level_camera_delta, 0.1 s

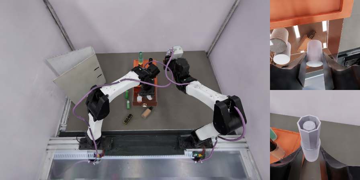R 179 672 612, -18 14 97, 98 0 19, 30. L 63 784 412, 23 96 16, 97 -22 -9, 29. Camera 924, -3 86 51, 100 4 0

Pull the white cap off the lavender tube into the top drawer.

R501503499499501499470 L501509502502499499471
